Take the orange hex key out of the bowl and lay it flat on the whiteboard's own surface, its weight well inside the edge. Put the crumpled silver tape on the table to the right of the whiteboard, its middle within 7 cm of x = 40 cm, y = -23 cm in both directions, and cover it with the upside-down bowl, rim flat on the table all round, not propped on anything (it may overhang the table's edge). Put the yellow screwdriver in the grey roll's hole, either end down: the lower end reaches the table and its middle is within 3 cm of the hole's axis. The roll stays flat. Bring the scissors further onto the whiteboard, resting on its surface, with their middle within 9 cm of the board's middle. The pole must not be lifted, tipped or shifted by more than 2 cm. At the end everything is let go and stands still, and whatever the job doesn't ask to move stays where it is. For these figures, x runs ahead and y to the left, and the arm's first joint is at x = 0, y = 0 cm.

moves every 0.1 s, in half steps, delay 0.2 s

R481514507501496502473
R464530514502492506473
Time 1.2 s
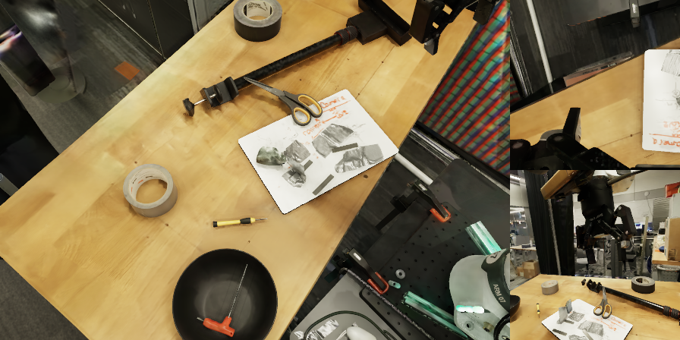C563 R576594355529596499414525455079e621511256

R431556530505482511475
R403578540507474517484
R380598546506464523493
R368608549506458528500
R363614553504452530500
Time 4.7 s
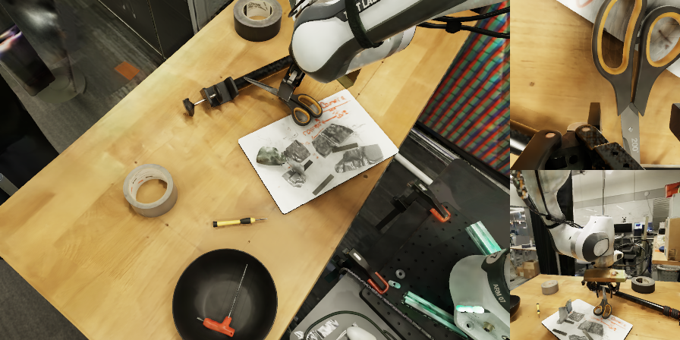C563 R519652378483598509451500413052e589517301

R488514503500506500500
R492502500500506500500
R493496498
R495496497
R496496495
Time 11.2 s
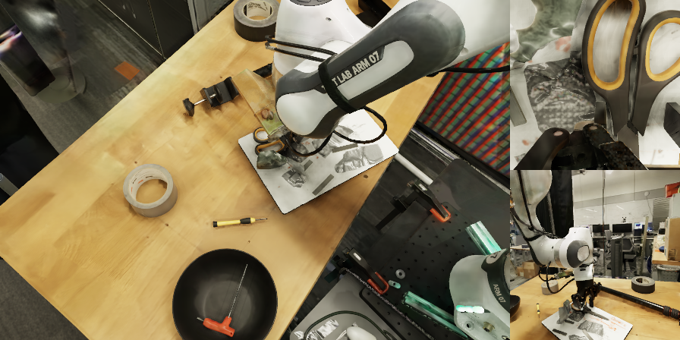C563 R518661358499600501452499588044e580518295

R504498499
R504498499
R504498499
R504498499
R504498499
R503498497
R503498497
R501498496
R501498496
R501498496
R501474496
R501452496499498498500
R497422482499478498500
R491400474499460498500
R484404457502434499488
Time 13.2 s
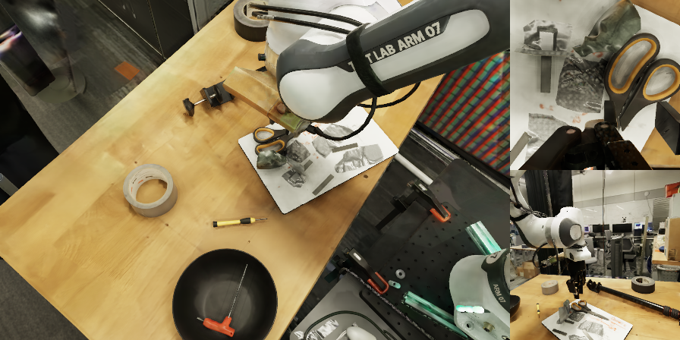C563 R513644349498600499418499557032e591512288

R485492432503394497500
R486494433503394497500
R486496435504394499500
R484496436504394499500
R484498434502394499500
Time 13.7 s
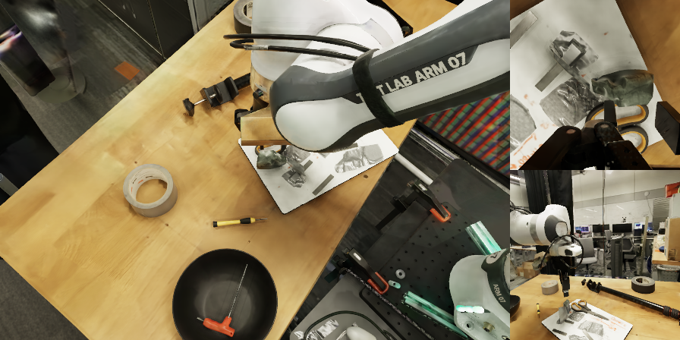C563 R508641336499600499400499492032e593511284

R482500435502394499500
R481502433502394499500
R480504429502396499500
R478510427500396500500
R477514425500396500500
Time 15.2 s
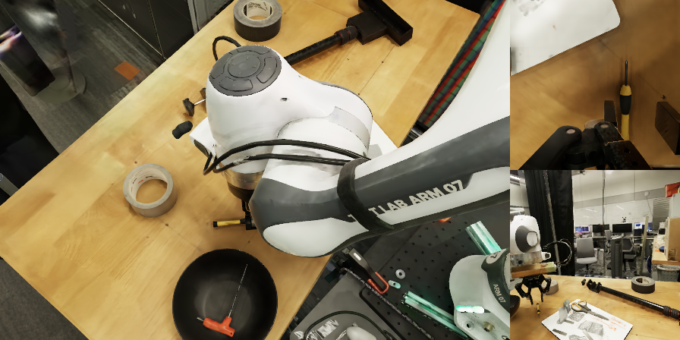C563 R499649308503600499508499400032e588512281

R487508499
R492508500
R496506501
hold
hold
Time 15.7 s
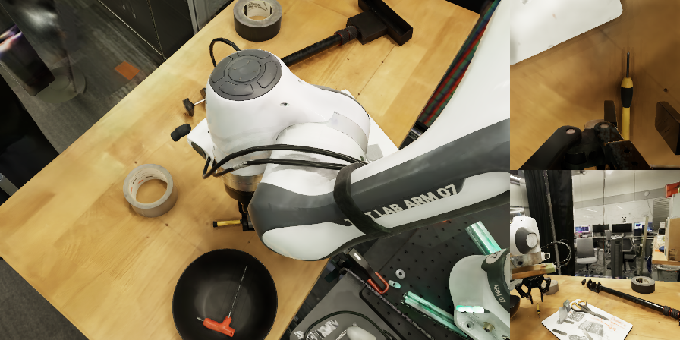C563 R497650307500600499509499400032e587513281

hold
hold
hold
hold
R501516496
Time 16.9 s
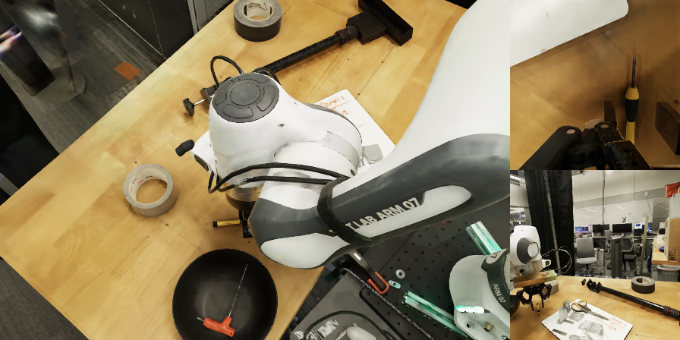C563 R497658307500600500510500400032e581515283

R501518498
R501510498
R499504498
R499502498
hold
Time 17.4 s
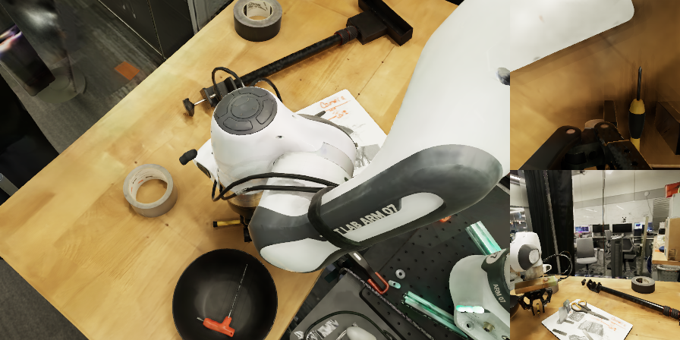C563 R497663307501600499510499401032e578517284

hold
hold
hold
hold
hold
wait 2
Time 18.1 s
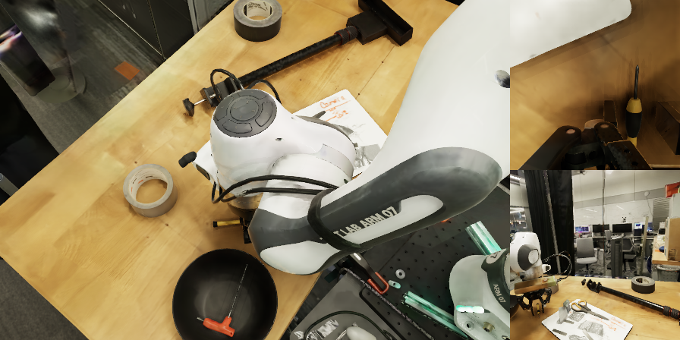C563 R497663306501600499511499401032e578517284

R502500501500500500469
R502500501500500500469
R502500499500500500471
R502500499502500499480
R502500499502500499488
R502500499500500500489
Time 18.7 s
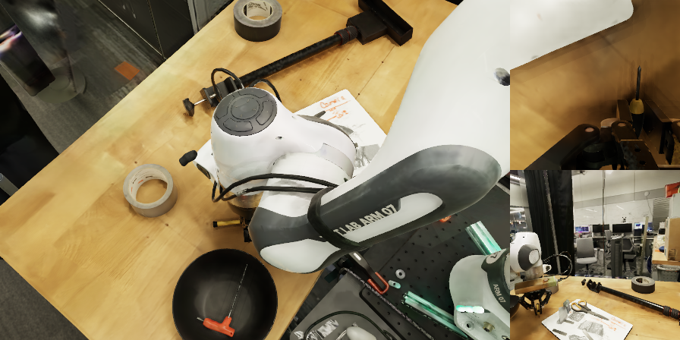C563 R497663307501600499511499401012e578517284

R502500499500500500489
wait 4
R500476500
R499450498500502500490
R484416500502520491490
R471388502501538481490
R447384504497564468490
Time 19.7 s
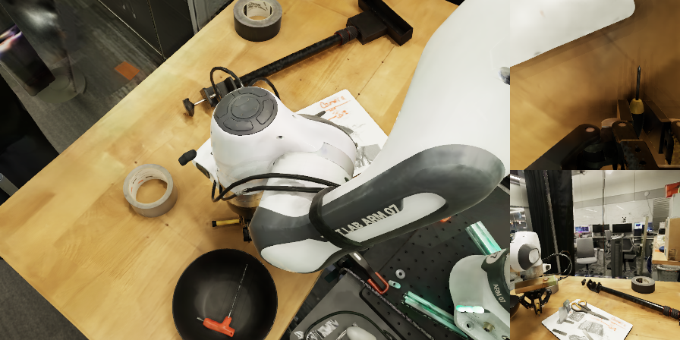C563 R496662307500600500510500401012e578517284

R427394506495582460490
R413418508489592453490
R403444509484596450490
R396468506476598451490
R392480507470600452490
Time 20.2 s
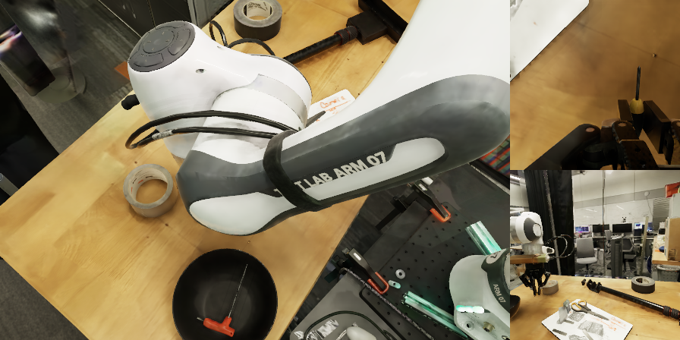C563 R489642308517598493469499405012e577517284

R390484508465600456490
R388480508460600459490
R386474507455598467490
R383470506452598470490
R383468504452592476490
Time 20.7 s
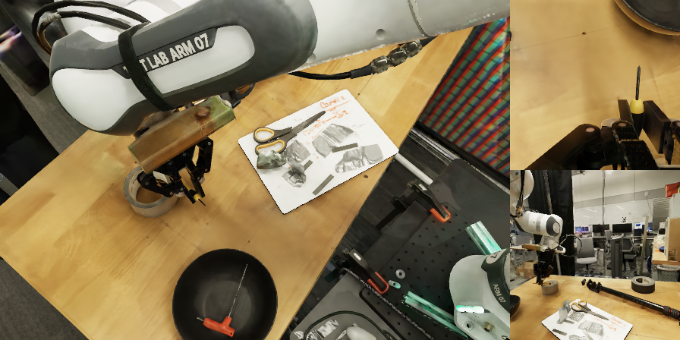C563 R472638310525588460418497443012e560532295

R383468504451586482490
R396476498459570487490
R411484494464558489490
R439486488475536492490
R456488485484520496490
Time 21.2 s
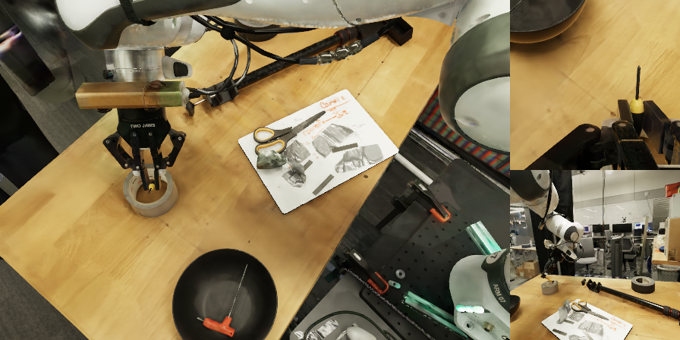C563 R454636313501572430400497496012e553544306

R469486486491510496490
R473482487495506497490
R476482488495504497490
R478484489496504499490
R483490490
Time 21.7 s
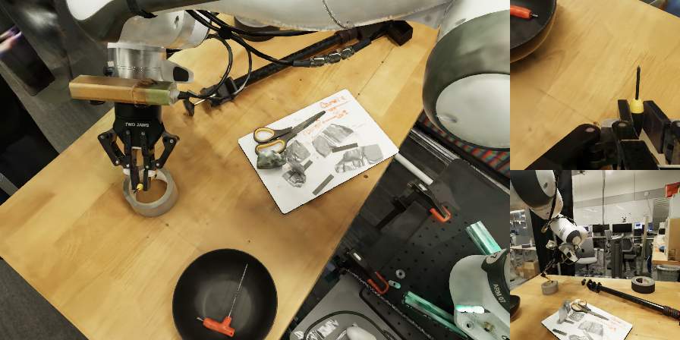C563 R450636313494567426400499507012e552547308

R492496492
R496498495
R501500496
R503498497
R506496498
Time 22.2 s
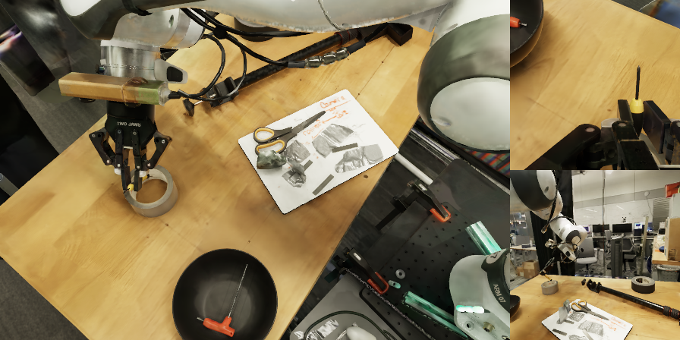C563 R447635312493566425400499509012e552548309

R506496498
R504498501
R504500501
R504500501
hold
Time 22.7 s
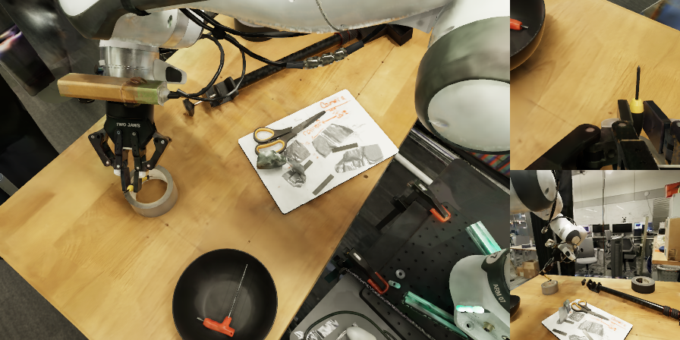C563 R447635312493565424400500508012e551548309

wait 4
R501516504
R501534510
R500554515
R499572517
R495574518
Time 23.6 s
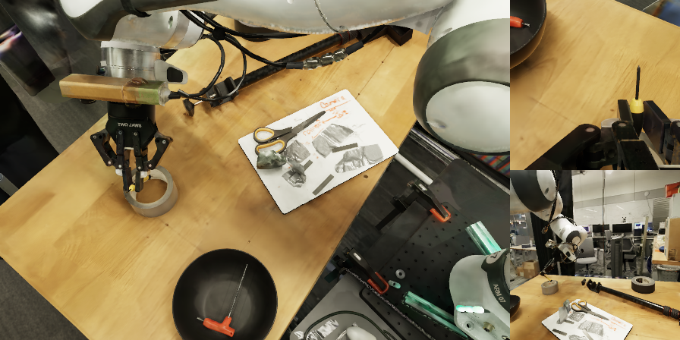C563 R448636312494565425400501509012e551549309

R490568517
R486556516502500506490
R483544515502500508490
R483530515504500507490
R483520515505500509490
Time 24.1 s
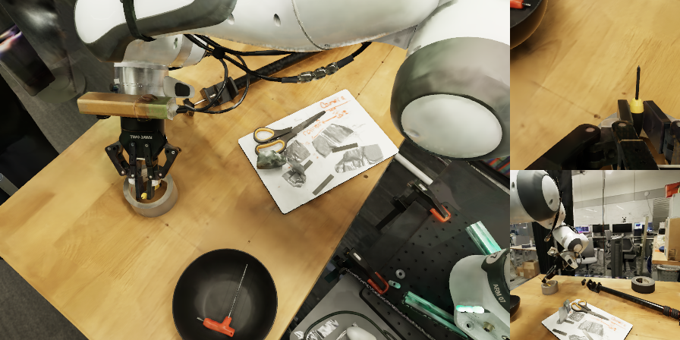C563 R450647313496564424400504509012e549554310

R485514513505500509515
R485512513503498510515
R487512512502498508515
R487512512502498508507
R488512510502500508500
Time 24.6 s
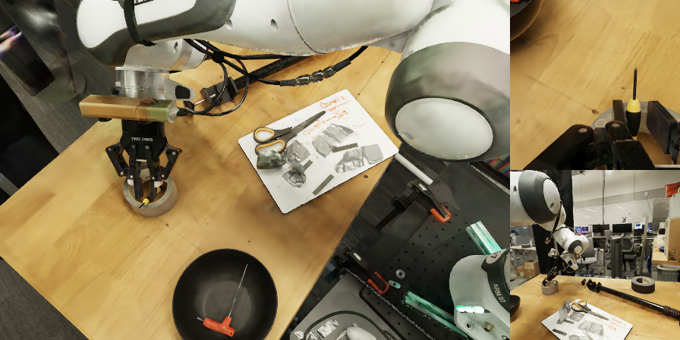C563 R449648313496565424400504509023e548555311

R491508507
R497504503
hold
hold
hold
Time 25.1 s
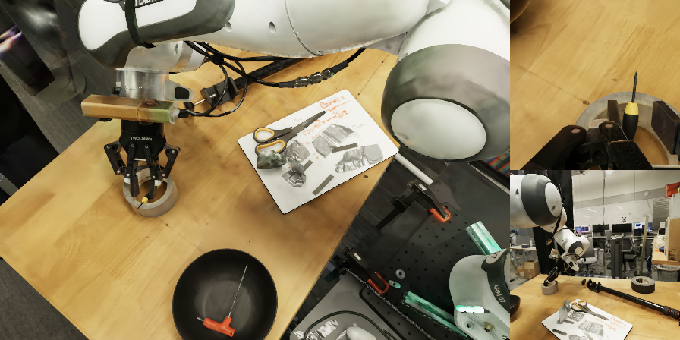C563 R448650315493565425400500509027e548556311

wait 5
R505478496
R507456494503500497500
R530436467513504496500
R553424437526508495500
R590436398543516490500
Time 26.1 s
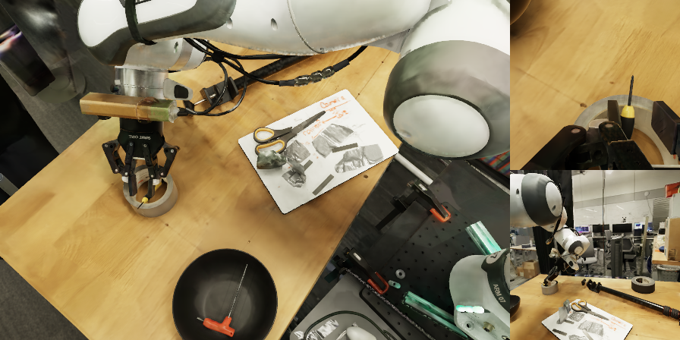C563 R447648315493565425400499509027e549554310

R621450367554522487500
R651470348565528482500
R683494339570532474500
R717526340568534469500
R730550348566536467500
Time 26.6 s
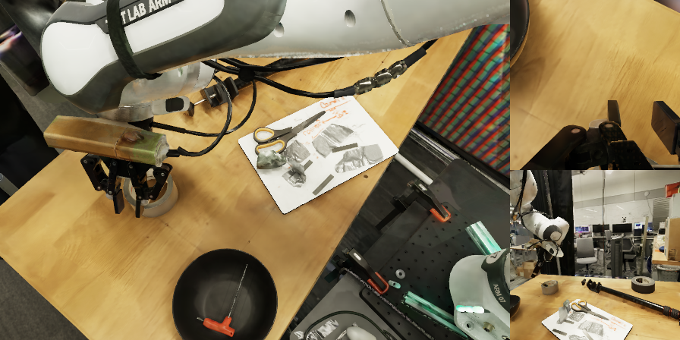C563 R449634299486584448402493517027e561531293

R711552370561534473500
R675530389557532480500
R631518418542526488500
R598516441531522491500
R562512476517516495500
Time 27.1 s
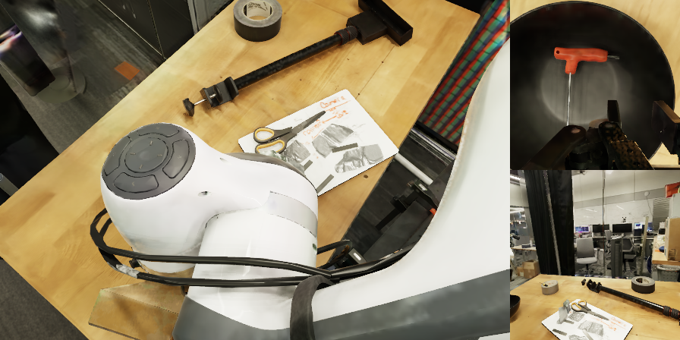C563 R479641269498599490405501531027e582514274

R539508499508512498500
R524502510502510499500
R518500512502508499500
R518498512502508501500
R518498512502508499500
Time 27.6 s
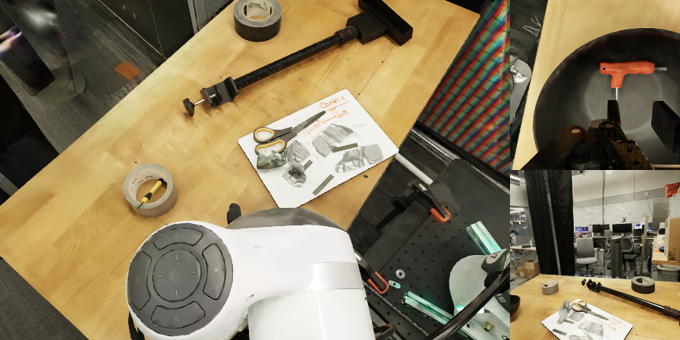C563 R487643263500600499407500536027e586513271

R517498510
R512496505
R507496502
hold
hold
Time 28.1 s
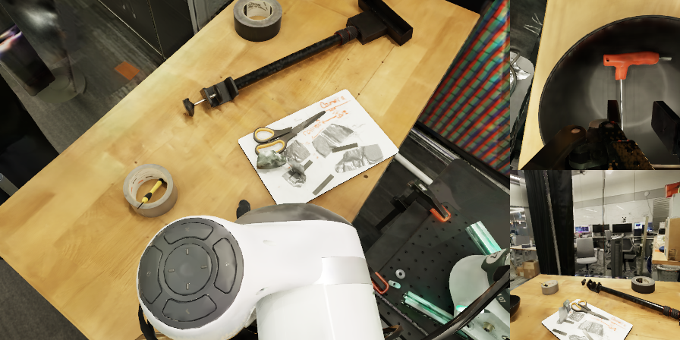C563 R489643264500600500408500539027e588512271

hold
R499502496
hold
hold
hold
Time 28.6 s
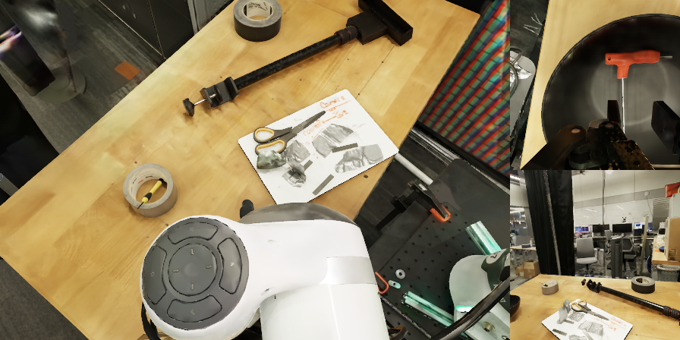C563 R489643264500600500408500539027e588512271

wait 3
R498522501500498500500
R498540499
R496568499500496500500
R493588498498494501500
R493590498
R493584498
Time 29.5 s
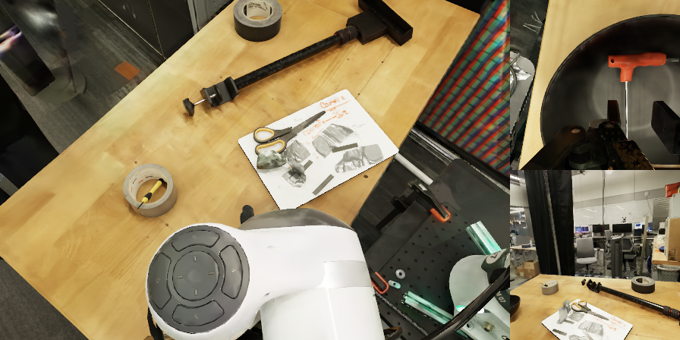C563 R490647264500600501408500538027e586513271

R491566498
R491550498
R490528501
R490514501
R490506501
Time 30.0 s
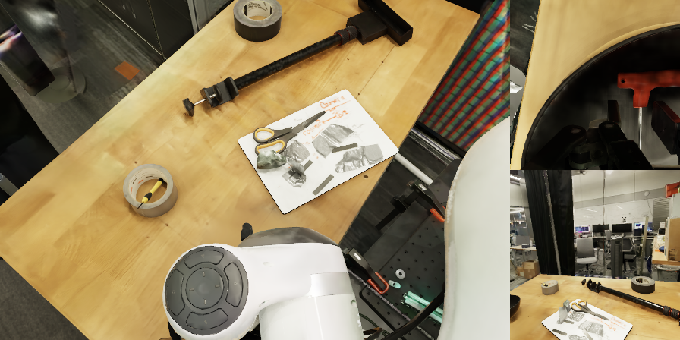C563 R490660264501600500407501537027e577517271

R490502501
R490502501
R492504502
R494504502
R494504502
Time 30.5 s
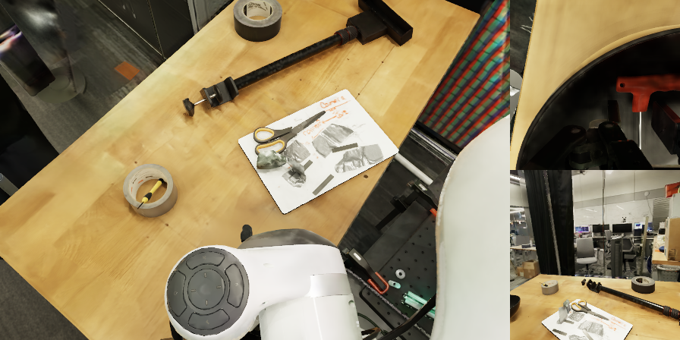C563 R489661263500600500407500537027e576517271

R496502501
R497500503
R497500503
hold
hold
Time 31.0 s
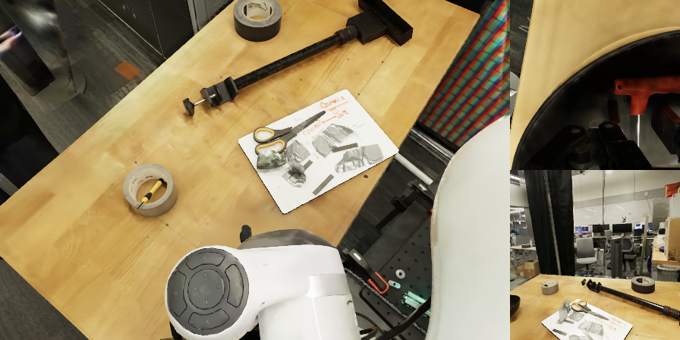C563 R489662264500600500407500537027e575517271

hold
hold
hold
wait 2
R501498498500500500474
R501498498500500500474
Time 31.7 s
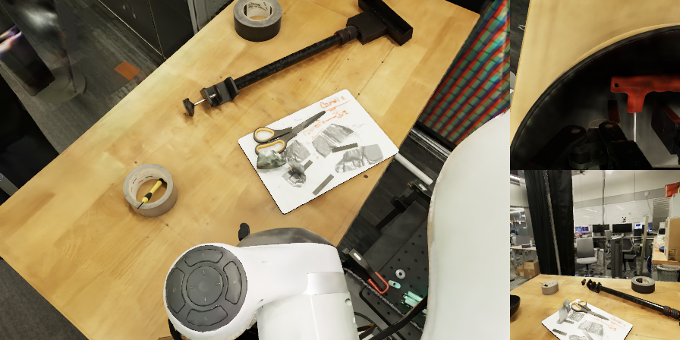C563 R489662264500600500407500536027e575517271

R502498499500500500476
R500498500500500500485
R500498500500500500489
R500498500500500500489
R500498500500500500489
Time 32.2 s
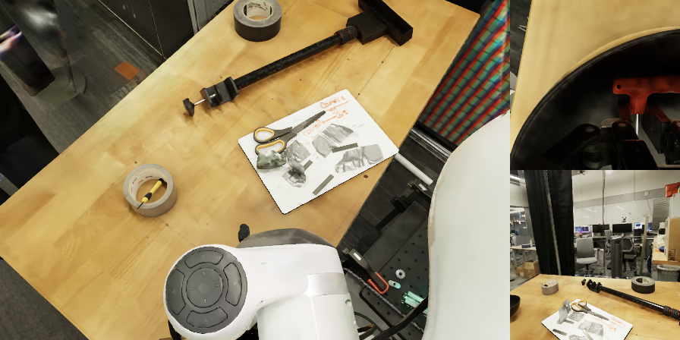C563 R489662264500600500407500536012e576517271

R500498500
R500498500
R502498499
R502500499
R502476499
R502450501
R507410510500496500490
R517376518499492498490
R543374557498472499490
R567388589496452499490
R590424622493430498490
R608458640491418498490
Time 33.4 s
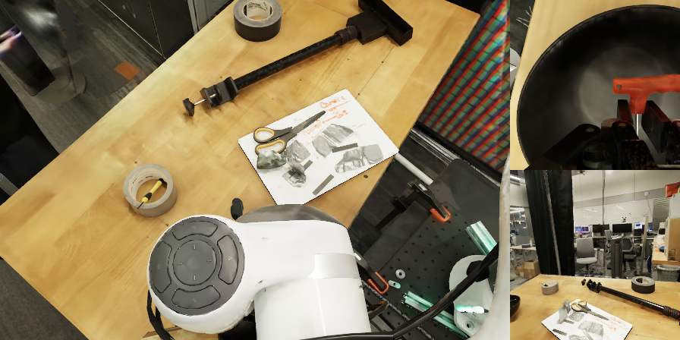C563 R488647268499600500404499527012e585513272

R592482599491438498490
R591494595491432496490
R590496593491420496490
R594496607488406495490
R596496619488402495490
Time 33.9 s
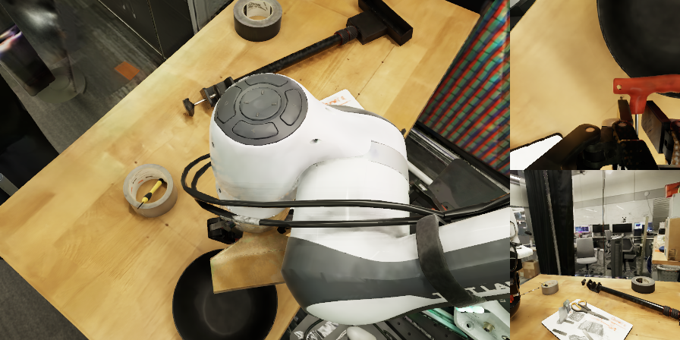C563 R500640292500600498402500482012e599510275

R594494619488398493490
R593494615488396493490
R588494614490396493490
R585494617493394491490
R582492622495394491490
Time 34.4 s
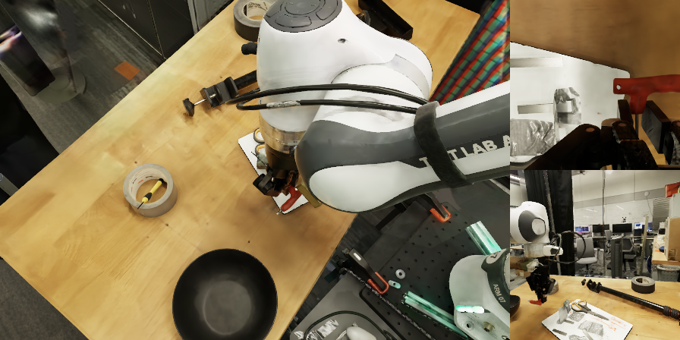C563 R516640317507600494432501427012e603509279

R579492625495394489490
R578496632497394488490
R578500638499396488490
R582512645499396488490
R581520650501398487490
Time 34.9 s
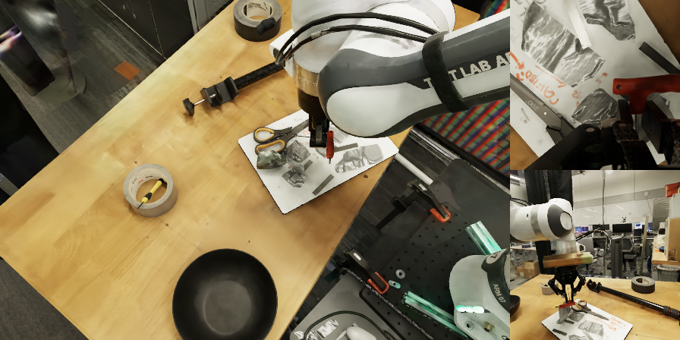C563 R531639341513599500494501400012e605509283

R573546644501406489490
R563570636504414491490
R543590600504438493490
R526600570503458495490
R507588540503476497490
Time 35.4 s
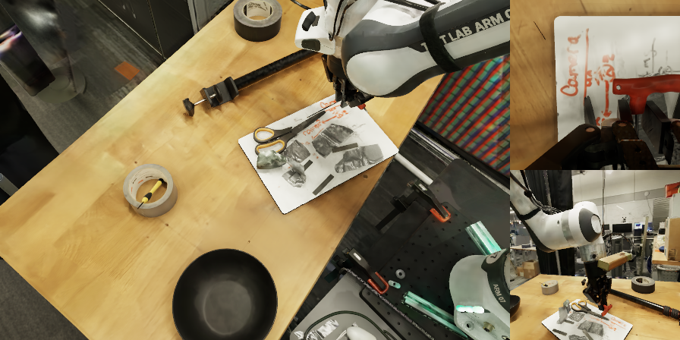C563 R547644366516598509551500414012e600511288

R498572521502486499490
R493552512502494499490
R490536509
R488522508
R488512508
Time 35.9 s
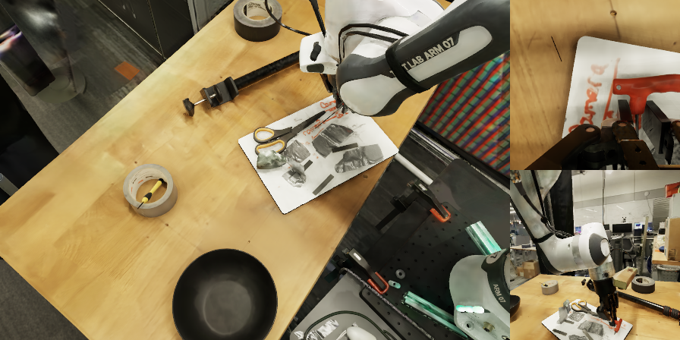C563 R551658372518598512563498422012e590515295

R488506508502500506515
R490502507502500506515
R489502505502500506515
R493502504501500504507
R497502503
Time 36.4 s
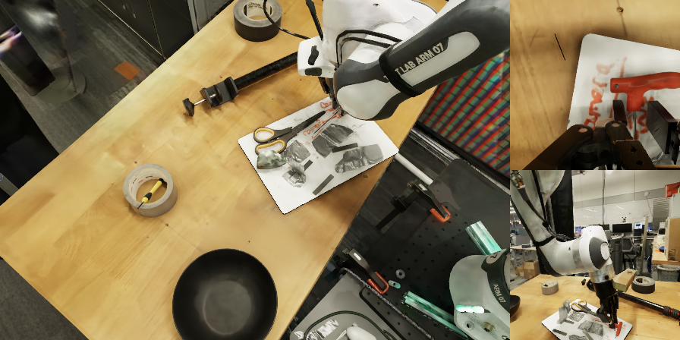C563 R550660373518598513563499423023e588516296

R500502500
hold
hold
hold
hold
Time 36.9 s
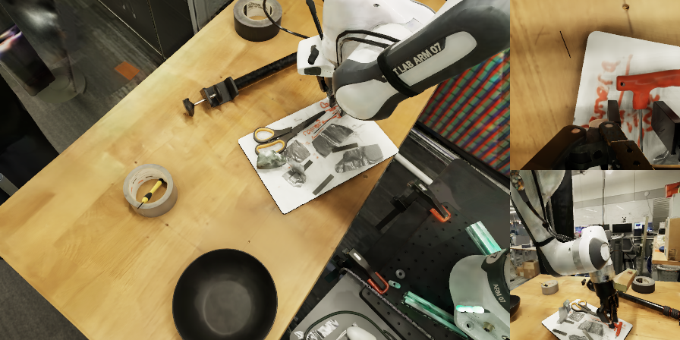C563 R549660373516598513563500423027e588515296

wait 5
R494478493
R489456489498502501500
R461428463497512503523
R437406439493522504523
R405402404490540509528
R382408383489552513519
R375424371490560515511
R374438367490566515500
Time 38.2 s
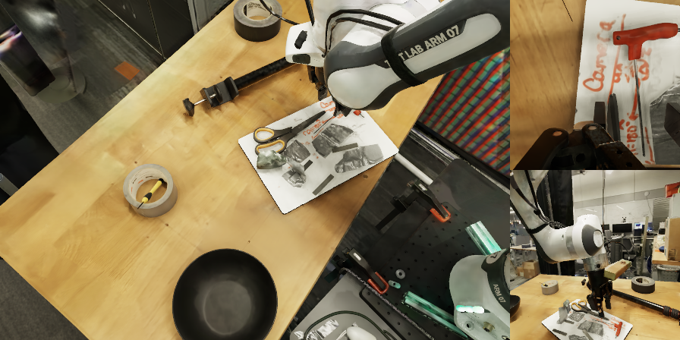C563 R539650366512599510555501416049e592513291

R381454371489564513500
R387462378491560511500
R410478401491548507500
R428492420495538504500
R459496451496526501500
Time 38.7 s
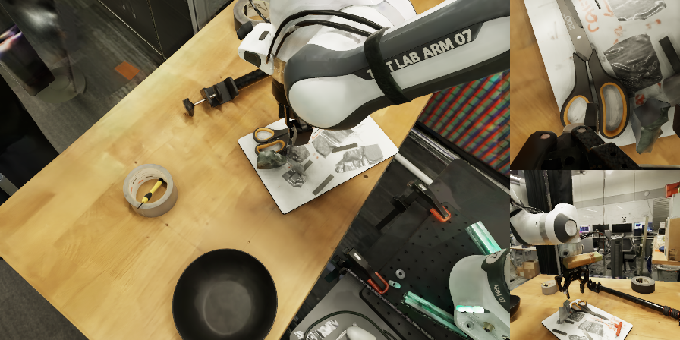C563 R514642344501600502523502403057e595511285

R478498475498516499500
R489500491499512498500
R493500496499508498500
R493500496499508498500
R493500496499508498500
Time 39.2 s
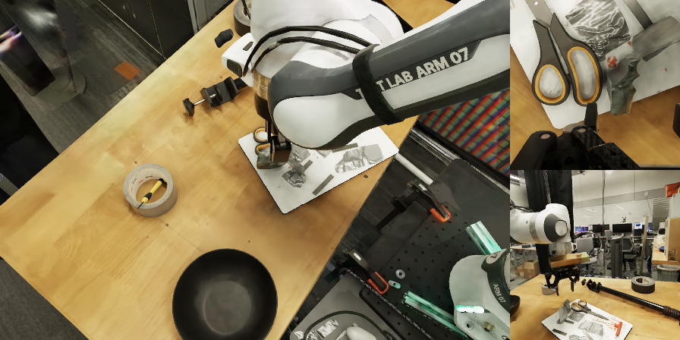C563 R508641337499600500512500401057e594511284

R493500496499506498500
R495500495
R496500495
R499498496
hold
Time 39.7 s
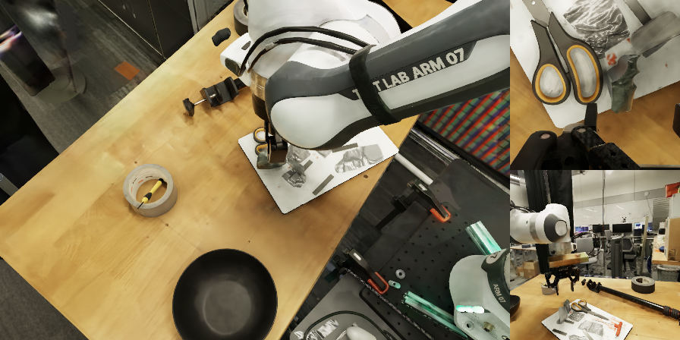C563 R507641337499600500509500400057e593511284

R503498497
R503498497
R503498497
hold
hold
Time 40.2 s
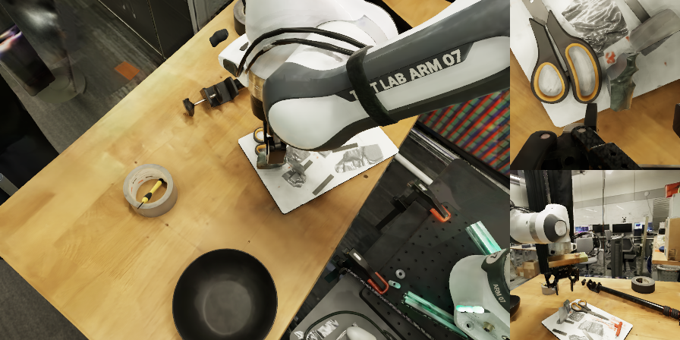C563 R507641336500600500509500400057e593512284

hold
R502524501
R503550503502496499500
R504578505
R500596506
R500590506501494504500
